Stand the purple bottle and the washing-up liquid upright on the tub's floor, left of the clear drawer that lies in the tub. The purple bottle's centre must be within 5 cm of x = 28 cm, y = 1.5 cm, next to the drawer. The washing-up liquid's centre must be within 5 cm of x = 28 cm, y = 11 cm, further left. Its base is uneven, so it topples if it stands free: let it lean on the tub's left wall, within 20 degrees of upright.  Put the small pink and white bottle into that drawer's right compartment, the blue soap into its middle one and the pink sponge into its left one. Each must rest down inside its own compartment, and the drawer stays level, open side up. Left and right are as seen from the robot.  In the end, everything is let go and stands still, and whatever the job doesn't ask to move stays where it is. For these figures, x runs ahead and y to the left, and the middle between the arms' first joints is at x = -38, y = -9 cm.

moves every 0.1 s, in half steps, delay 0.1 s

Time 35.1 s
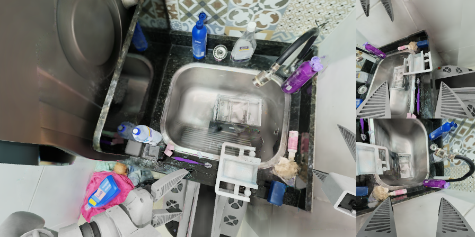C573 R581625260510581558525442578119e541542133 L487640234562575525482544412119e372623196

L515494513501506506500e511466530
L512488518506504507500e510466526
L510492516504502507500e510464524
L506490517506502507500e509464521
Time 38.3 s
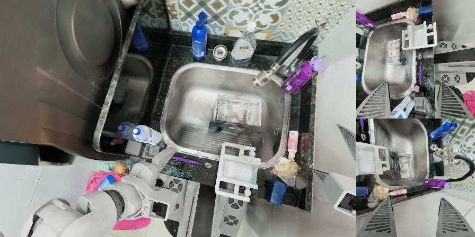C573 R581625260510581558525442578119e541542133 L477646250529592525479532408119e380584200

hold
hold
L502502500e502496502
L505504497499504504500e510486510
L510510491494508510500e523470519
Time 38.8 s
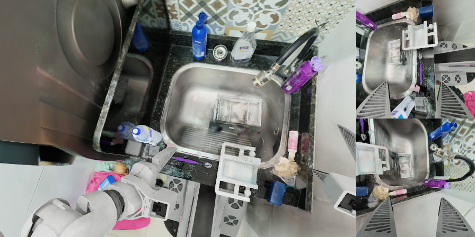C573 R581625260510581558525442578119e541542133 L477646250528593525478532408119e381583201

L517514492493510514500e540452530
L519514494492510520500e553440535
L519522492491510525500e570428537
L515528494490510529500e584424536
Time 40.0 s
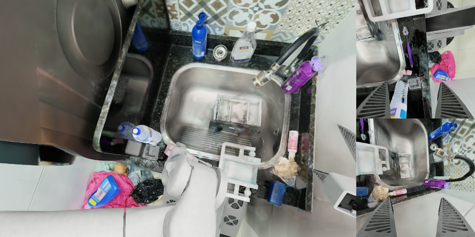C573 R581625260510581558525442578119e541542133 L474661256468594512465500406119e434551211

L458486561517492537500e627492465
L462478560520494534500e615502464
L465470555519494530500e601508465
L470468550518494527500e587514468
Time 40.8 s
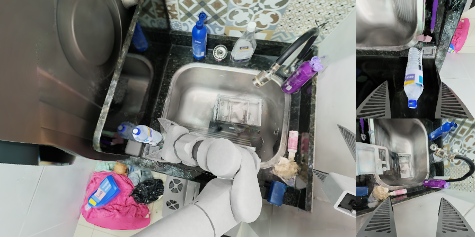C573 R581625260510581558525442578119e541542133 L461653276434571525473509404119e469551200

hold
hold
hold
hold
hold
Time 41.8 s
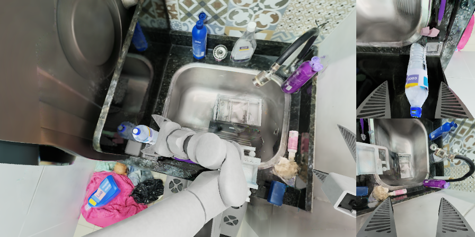C573 R581625260510581558525442578119e541542133 L452661281433570525473509404119e468553206

L486520501
hold
hold
hold
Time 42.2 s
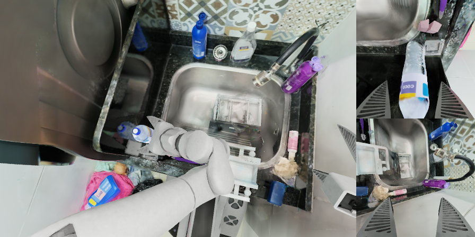C573 R581625260510581558525442578119e541542133 L448666281432569524473507404119e466555211

hold
L498500500500498500460
L500500500500500500460
L500500500500500500460
L500500500500500500460
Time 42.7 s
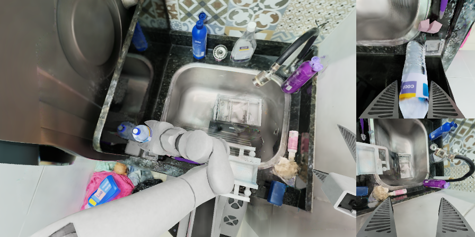C573 R581625260510581558525442578119e541542133 L448666281432569524474507404071e466555211

L500500500500500500460
L500500500500500500460
L500500500500500500460
L500500500500500500460
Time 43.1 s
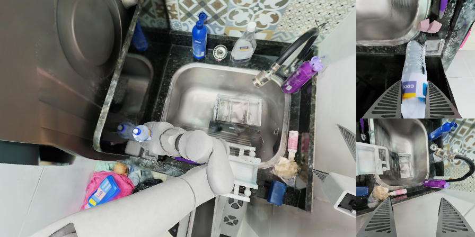C573 R581625260510581558525442578119e541542133 L448666281432569524473507404059e467555211

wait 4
L520484508504502501490e515498484
L562454521515510501490e550496448
L599430531523516503490e575498415
L588436527521516503490e567502423
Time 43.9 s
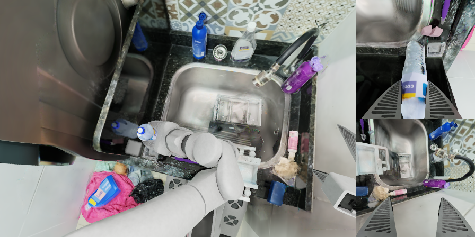C573 R581625260510581558525442578119e541542133 L455661283433568529471512405059e471555207

L545464516511508504490e534504459
L512486508
L503494505
L501496504
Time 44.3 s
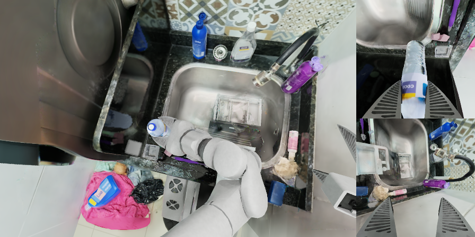C573 R581625260510581558525442578119e541542133 L464656285433565537466518407059e478555199

L501496504
L501498504
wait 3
L507508511500502498490e498502509
L525530537497508495490e499514531
L545564570492512492490e504532563
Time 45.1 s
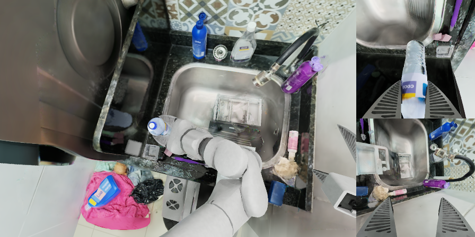C573 R581625260510581558525442578119e541542133 L465656287434565538465518408059e479557201

L561598597487516489490e510556590
L565628612487520487490e512578606
L560650618487520487490e511596610
L544666613485518489490e510614608
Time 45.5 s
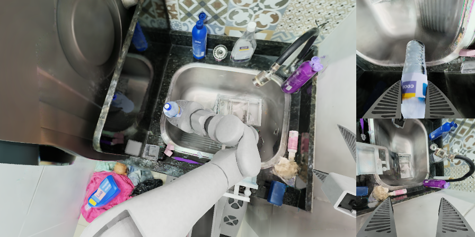C573 R581625260510581558525442578119e541542133 L477674309444572542454516412059e480568216

L528672602486518493490e508624597
L511668584489516496490e504624579
L498650564489514498490e502612561
L491620541492510500490e499590541
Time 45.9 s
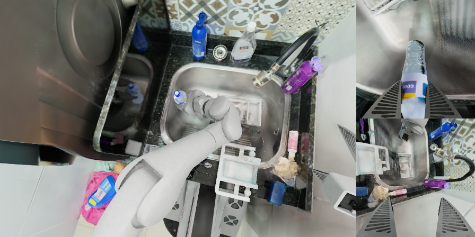C573 R581625260510581558525442578119e541542133 L482704330453576544444513418059e482589233

L492578520494506499490e499558523
L495538503e498526511
L498512500
hold
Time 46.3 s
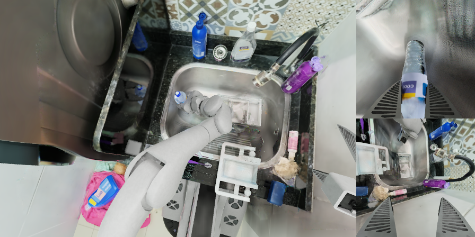C573 R581625260510581558525442578119e541542133 L480717334455578543441510420059e482600238

hold
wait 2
L498512498e500508502
L494532501e501522506
L490540500e500528508
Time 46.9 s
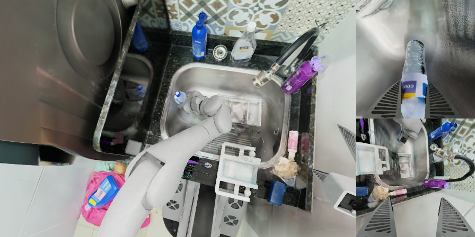C573 R581625260510581558525442578119e541542133 L480718334455578543441510420059e482601238

L491526498e499518504
L494506501
L496500501
L496500501
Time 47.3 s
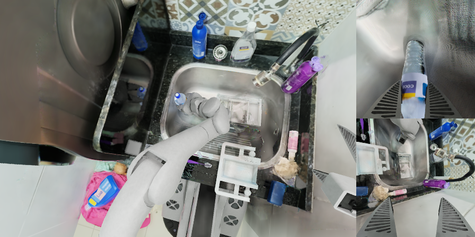C573 R581625260510581558525442578119e541542133 L480722334455578543441510420059e482604239

L496500501
L496498501
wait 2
L498500500500500502514
L500500500500500502507
L502500500500500500506
hold
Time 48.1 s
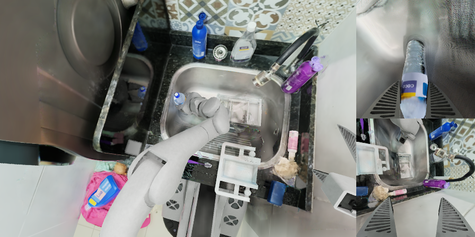C573 R581625260510581558525442578119e541542133 L479722335454578543441510420065e482604239

L502500498500500500519
L502500498500500500519
L502500498500500500512e488498509
Le486498509
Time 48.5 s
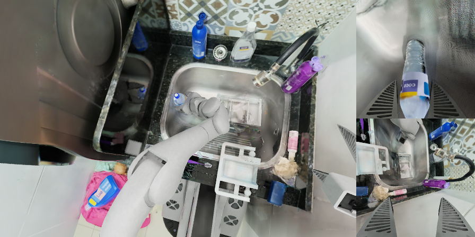C573 R581625260510581558525442578119e541542133 L480722335454577544441510420082e482604239

L496494491
L508480490
L516472488
L513480493
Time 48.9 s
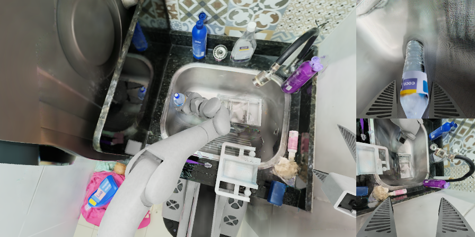C573 R581625260510581558525442578119e541542133 L480720333454578543441510420083e481602239

L513480493
L514476489
L518470488
L514476491
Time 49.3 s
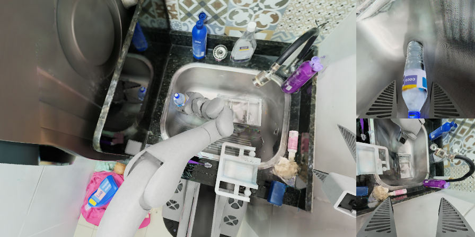C573 R581625260510581558525442578119e541542133 L481716332454578543441510420083e481599238

L514476491
L514476489e490480500
L516472488e489480498
L509476494
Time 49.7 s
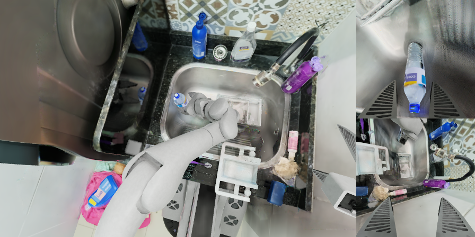C573 R581625260510581558525442578119e541542133 L484712329454578543441509420083e481596237

L508482498502500500469
L508488498502502500469
L506492499500502500484
L506494501
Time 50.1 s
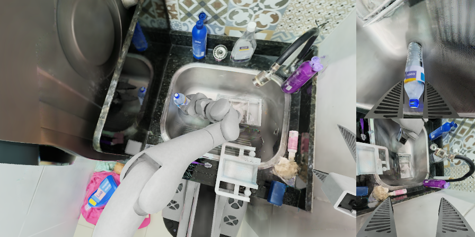C573 R581625260510581558525442578119e541542133 L484710328454577543441510420049e480594237

L505496503
L507496503
L506498501
hold
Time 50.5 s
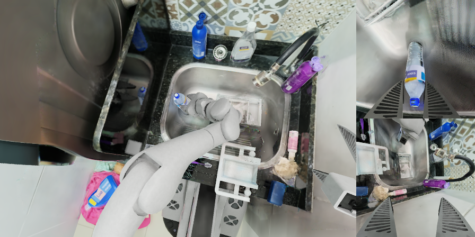C573 R581625260510581558525442578119e541542133 L485709328454577544441510420050e480593237

hold
hold
hold
L500498502500502500500e496496501
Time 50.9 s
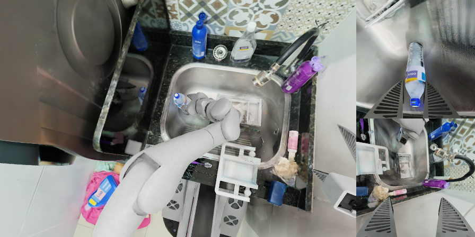C573 R581625260510581558525442578119e541542133 L485709328454578544440510420050e480593237

L505494503496510501500e492486500
L509488502490522502500e483472498
L510480500487532505500e476458495
L508478492483538506500e470450493
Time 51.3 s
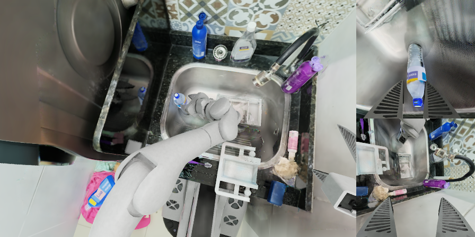C573 R581625260510581558525442578119e541542133 L487708328458579544433505426050e478590236

L505478478479542507500e465444490
L500476463476546510500e460442487
L495478450474546510500e459442483
L488480439473542508500e459444481
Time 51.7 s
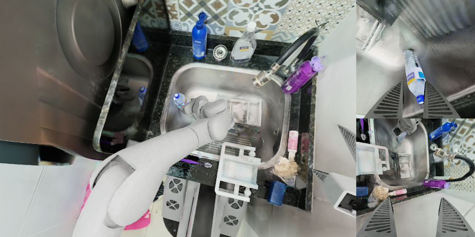C573 R581625260510581558525442578119e541542133 L488705322466584543414491450050e471580234

L483482434475538508500e463450480
L481484437477532507500e467458481
L484486448483524506500e476470485
L489490468491514504500e483480489
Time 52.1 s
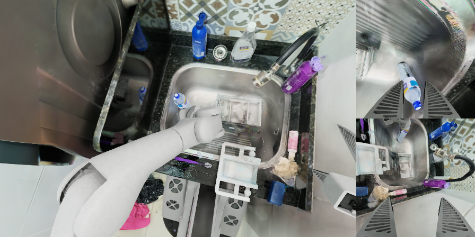C573 R581625260510581558525442578119e541542133 L485702310471589536405479475050e465571231

L493496487496506501500e493492495
L497498497
hold
hold
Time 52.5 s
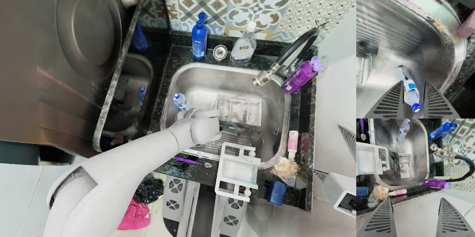C573 R581625260510581558525442578119e541542133 L484702307472589535405478480050e463569230

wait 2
L502500502500502500500e500500500
L509498504498510498500e499496496
L518494508497520495500e496490493
L522486507494528493500e493484487
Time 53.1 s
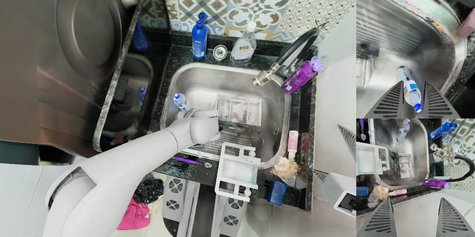C573 R581625260510581558525442578119e541542133 L485702307475590535403479485050e463568229

L524482497492532492500e492480483
L518480481488536492500e489476480
L508478463482538494500e487474478
L491478443476536495500e486474476
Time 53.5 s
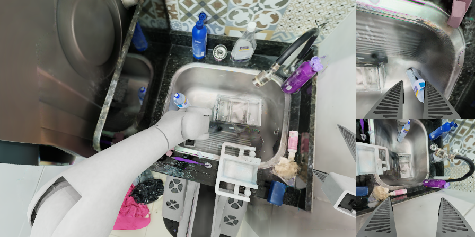C573 R581625260510581558525442578119e541542133 L489699305488594533402484510050e461564226

L475472428472532496500e486474474
L462468414471528498500e486474474
L452464406471522498500e486474474
L445460404471514500500e486476474
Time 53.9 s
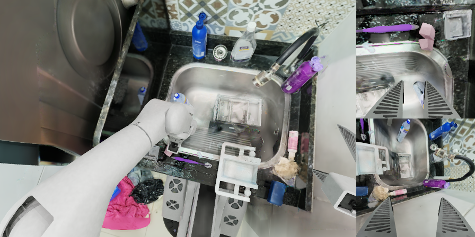C573 R581625260510581558525442578119e541542133 L483695289496599515406491533050e458560222

L444458408472510502500e487480478
L449462421476506501500e490486484
L462468441482502502500e493488487
L477478464490500500500e496494491
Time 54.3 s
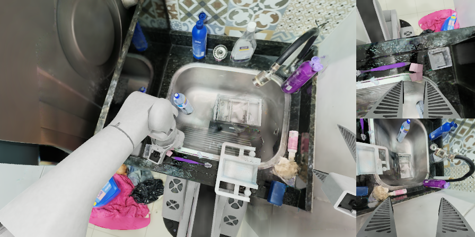C573 R581625260510581558525442578119e541542133 L473688271495600497409497540050e456556218

L491490488e497498497
L496496499
hold
hold
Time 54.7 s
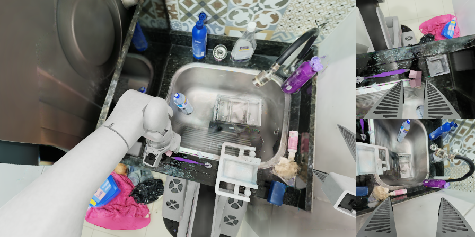C573 R581625260510581558525442578119e541542133 L471686268496600494408498540050e455555217

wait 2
L500514500e504502501
L499546496505500503500e508502500
L499572494511498504500e510502500
L500562492509498502500e508502498
L500530498e506502501
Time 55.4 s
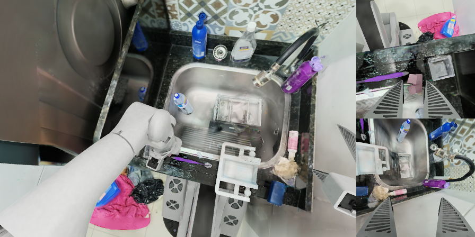C573 R581625260510581558525442578119e541542133 L470694267494600498408495540050e456556217

L500508502
L503502503
L503502503
L503502503
L503502503
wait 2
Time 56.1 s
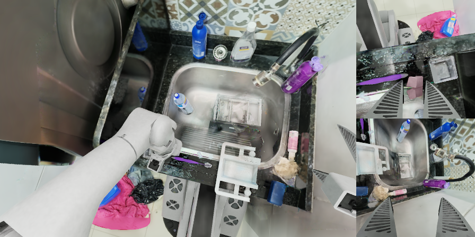C573 R581625260510581558525442578119e541542133 L470697267493600499408495540050e457556217

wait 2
L502500500500500500495
L502500500500500500495
L500500500500500500494
L500500500500500500494
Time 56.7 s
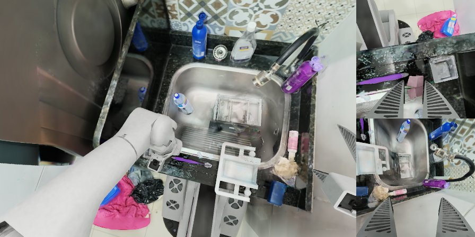C573 R581625260510581558525442578119e541542133 L470697267494600499408495540045e457556217

L500500500500500500494
L500500500500500500494
L500500500500500500494
L500500500500500500494
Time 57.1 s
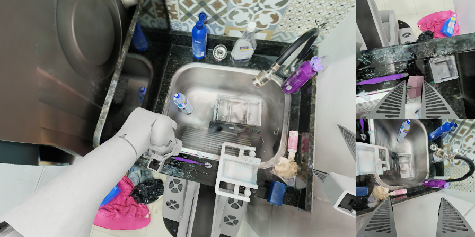C573 R581625260510581558525442578119e541542133 L470697267494600499408495540036e457556217

L500500500500500500494
L500500500500500500494
L500500500500500500494
L500500500500500500494
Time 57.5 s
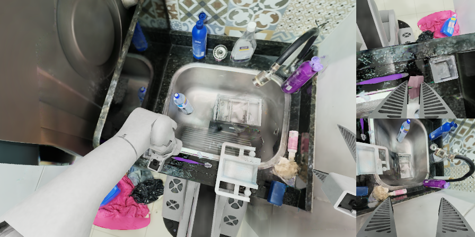C573 R581625260510581558525442578119e541542133 L470697267494600499408495540026e457556217

L500500500500500500494
L500500500500500500494
L500500500500500500494
L500500500500500500495
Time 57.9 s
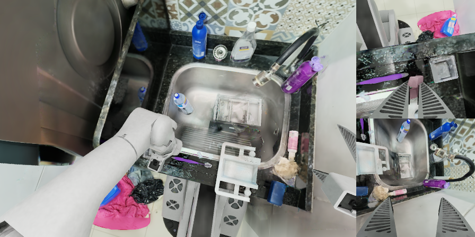C573 R581625260510581558525442578119e541542133 L470697267494600499408495540020e457556217

L500500500500500500495
L500500500500500500507
hold
hold
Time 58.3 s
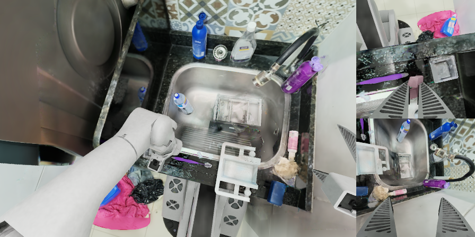C573 R581625260510581558525442578119e541542133 L470697267494600499408495540020e458556217

hold
L510482516505512503500e522498487
L531450544513534511500e563498463
L535440547514540517500e574500456
L518464525507520513500e544502476
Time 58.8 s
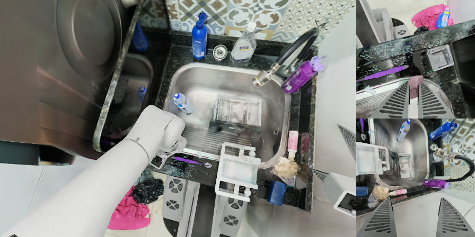C573 R581625260510581558525442578119e541542133 L475692272490599505415489551020e463555214

L499490504501504506500
L495500497
L497500497
L497500497
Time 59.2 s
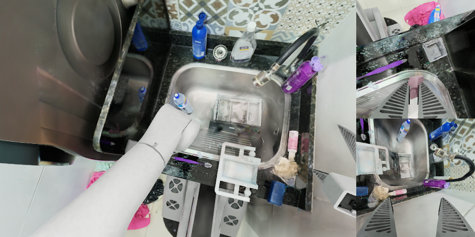C573 R581625260510581558525442578119e541542133 L476689274487599508418485556020e468556212

L495500497
L497500497
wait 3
L503504512502502500500e501504504
L510514545506508501500e510514516
L528530594514518499500e522532534
L549546632520526497500e532552550
L570558652522532497500e540570559
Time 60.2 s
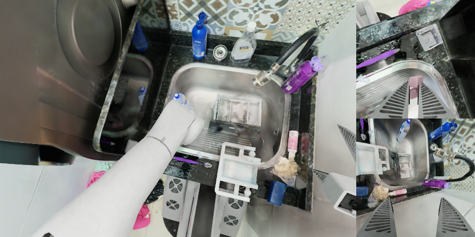C573 R581625260510581558525442578119e541542133 L479692286487598515423481561020e470561216

L589572658521540495500e545588564
L612584651519550496500e547602563
L631592632518556496500e548612557
L648598600513558495500e546618547
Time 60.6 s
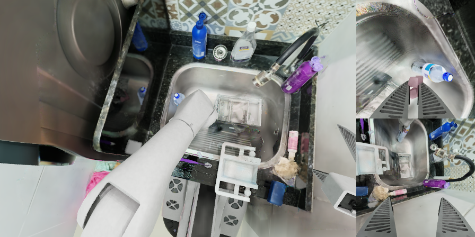C573 R581625260510581558525442578119e541542133 L496705317497595532444471578020e479577227

L652602564509558496500e541618536
L645602533507556496500e536612525
L632596505503552495500e532602515
L610582487500546498500e524588507
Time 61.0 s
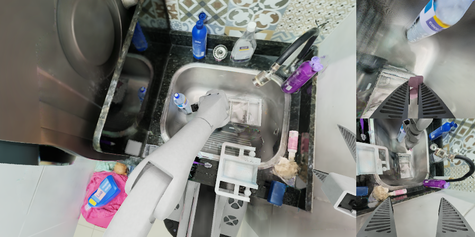C573 R581625260510581558525442578119e541542133 L524723330513592538477466591020e486598234

L582564483500536500500e517568502
L552540484500520498500e510542500
L524518490500508498500e506516499
L508504498
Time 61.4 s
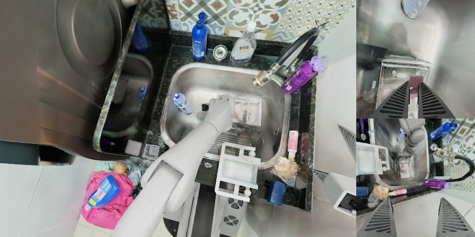C573 R581625260510581558525442578119e541542133 L537733327520592534495466594020e489609234

L504500499
L504498501
L504498501
L504498501
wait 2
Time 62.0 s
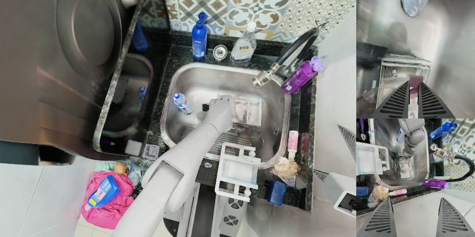C573 R581625260510581558525442578119e541542133 L537733327521592534496466594020e490610234

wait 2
L500520502e502520502
L501566504e503562505
L502606498e505596503
L496600491498502502500e504588499
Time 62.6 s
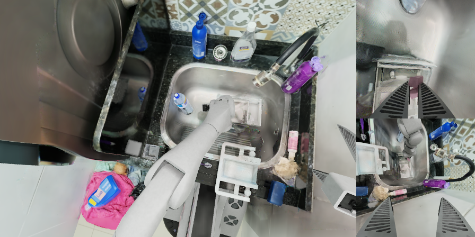C573 R581625260510581558525442578119e541542133 L538740329521591535496465594020e490616235

L500554490e502544498
L501518494
L496504499
L492502502
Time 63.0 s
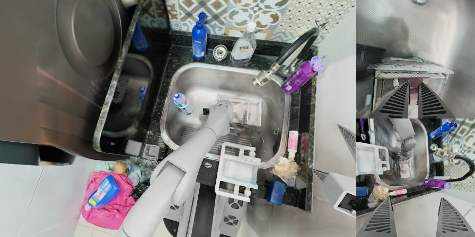C573 R581625260510581558525442578119e541542133 L539750327521592534498466594020e490626235

L494500501
L494500501
L495500503
L497500503
hold
